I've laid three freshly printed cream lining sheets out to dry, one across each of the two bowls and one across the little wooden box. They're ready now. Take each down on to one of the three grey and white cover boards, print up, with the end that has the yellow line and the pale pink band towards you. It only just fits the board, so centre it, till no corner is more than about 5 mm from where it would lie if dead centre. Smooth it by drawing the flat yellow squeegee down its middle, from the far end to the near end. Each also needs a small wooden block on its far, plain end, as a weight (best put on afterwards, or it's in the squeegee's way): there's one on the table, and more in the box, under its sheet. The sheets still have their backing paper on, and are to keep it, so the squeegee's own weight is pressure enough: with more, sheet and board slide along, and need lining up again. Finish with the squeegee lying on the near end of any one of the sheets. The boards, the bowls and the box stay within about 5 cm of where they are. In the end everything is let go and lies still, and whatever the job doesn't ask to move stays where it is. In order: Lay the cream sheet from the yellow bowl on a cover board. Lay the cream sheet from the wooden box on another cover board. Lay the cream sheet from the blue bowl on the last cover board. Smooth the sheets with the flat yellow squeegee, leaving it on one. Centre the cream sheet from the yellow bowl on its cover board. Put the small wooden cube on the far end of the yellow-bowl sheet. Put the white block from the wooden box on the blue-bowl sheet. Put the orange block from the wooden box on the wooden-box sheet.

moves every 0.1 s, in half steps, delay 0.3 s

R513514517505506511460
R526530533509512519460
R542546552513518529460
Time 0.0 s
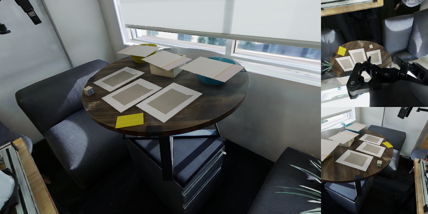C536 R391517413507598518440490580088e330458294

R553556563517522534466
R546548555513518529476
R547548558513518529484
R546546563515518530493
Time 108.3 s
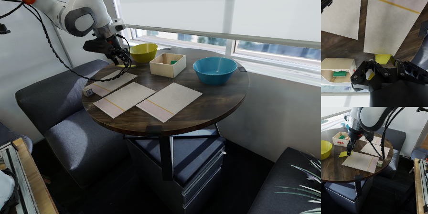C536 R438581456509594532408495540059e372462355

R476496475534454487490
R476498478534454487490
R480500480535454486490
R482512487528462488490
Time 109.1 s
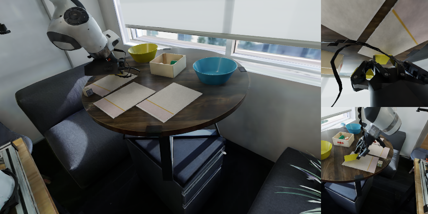C536 R432586447499581559400499500059e375459348

R496514519509492501490
R498516520509494501490
R502516521509496501490
R504518522509496501490
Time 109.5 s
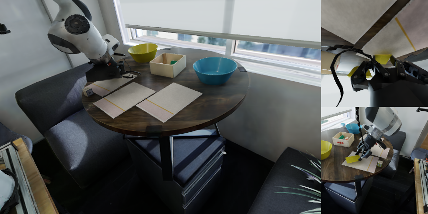C536 R431588446498580560400501496059e376460348

R505514523508496503490
R506508526508496503490
R506506526508496503490
R506506526508496503490
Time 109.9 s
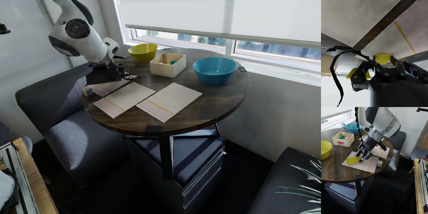C536 R430590446498579561400501495059e377460349

R506506526506496502490
R506506522506496502490
R506506516
R503506510
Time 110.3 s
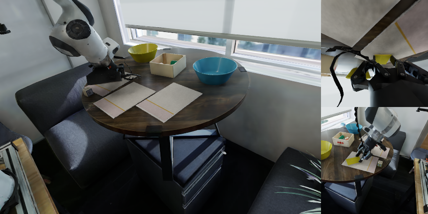C536 R430590447497579562400500495059e377461349

R500508503
R497508498
R496508495
R496508495
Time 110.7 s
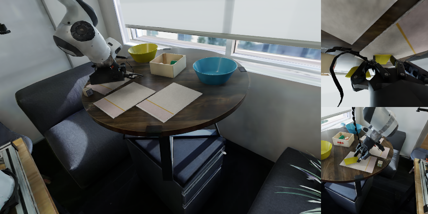C536 R431590450496577564400500493059e379462350

R496508495
R507510505
R518512513
R531512525497504500490
R541512532497508500490
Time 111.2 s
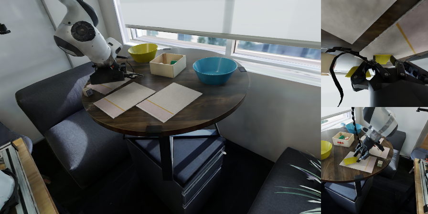C536 R431590450496577564400500493059e380462351

R549514535496510499490
R553514536494512501490
R553514533493512500490
R551514529493512500490
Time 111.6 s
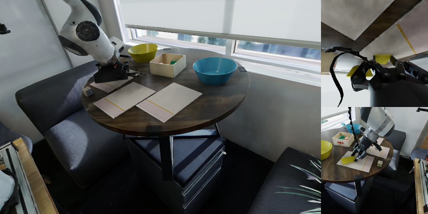C536 R436590455496575566400500494059e382464353

R540490516493510500490
R530468507491508499490
R521446498484516501490
R514426498480524503490
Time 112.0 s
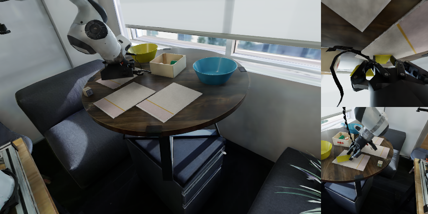C536 R441590461498575566400499497059e384467356

R508424499474534506490
R500426500471542506490
R497434498468546507490
R498440496467550508490
